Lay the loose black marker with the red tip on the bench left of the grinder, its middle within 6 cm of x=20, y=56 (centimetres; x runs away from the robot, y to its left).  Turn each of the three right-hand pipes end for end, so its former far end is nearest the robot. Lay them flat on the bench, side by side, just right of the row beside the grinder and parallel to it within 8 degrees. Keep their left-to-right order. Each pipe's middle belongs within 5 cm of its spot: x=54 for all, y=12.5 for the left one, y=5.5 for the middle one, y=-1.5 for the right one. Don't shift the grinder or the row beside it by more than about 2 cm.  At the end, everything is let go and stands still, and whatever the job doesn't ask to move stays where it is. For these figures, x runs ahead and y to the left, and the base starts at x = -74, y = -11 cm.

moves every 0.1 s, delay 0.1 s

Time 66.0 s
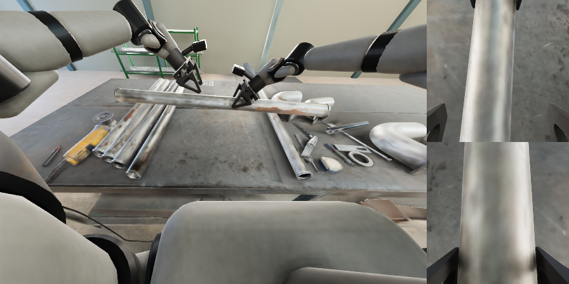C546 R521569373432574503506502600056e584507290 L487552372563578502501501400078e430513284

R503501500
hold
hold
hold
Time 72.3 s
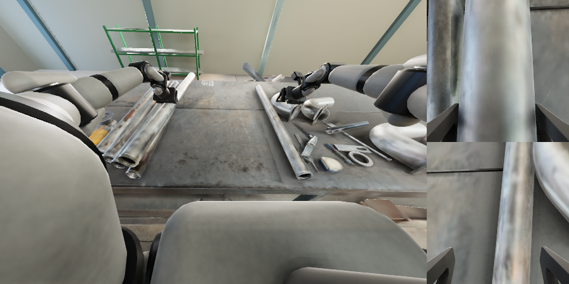C546 R596583409487574566599514505066e585522299 L443586405507578563600496493056e433531295

R498527493495501497500 L491490508503497504490
R497525493495500498500 L492490507503497504490e506489501
R497524493496500498500 L491490506503497505490e506488501
R498525494496500498500 L491489506504498505490
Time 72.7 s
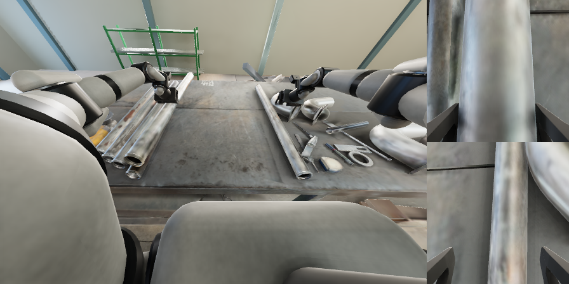C546 R596587410493575566600510500066e584524300 L443587406506578563600496496056e434531296

R498525493495500498500 L492486508504498505490
R497523493496500498500 L493486507504498505490
R497519493496499499500 L492488505503498505490
R496517492496497501500 L493488505503499505490e504490500
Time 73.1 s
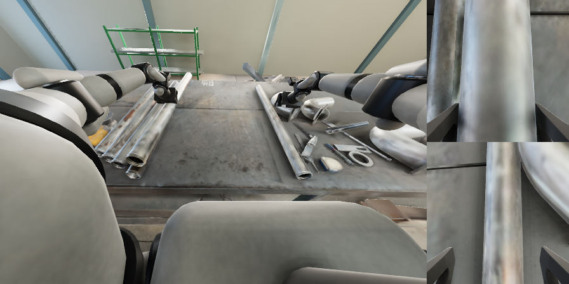C546 R597589410497575566600507497066e584525300 L442587406504577563600496498056e435530296

R498517492495498501500 L494488505503499505490e504490500
R497517491495498500500 L494487505504500504490
R497517492496498500500 L496487505503500503490
R495516492496497500500 L496491503502500503490
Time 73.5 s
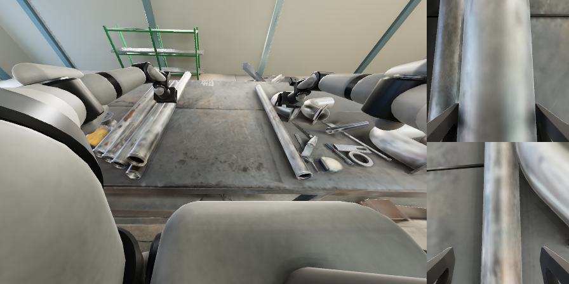C546 R597590410497575566600507497066e584525300 L441585407502577564600498498056e436529296

R499512493496498500500 L498496501
R499506496 L498501500
R501502498 L498502499
L498502500
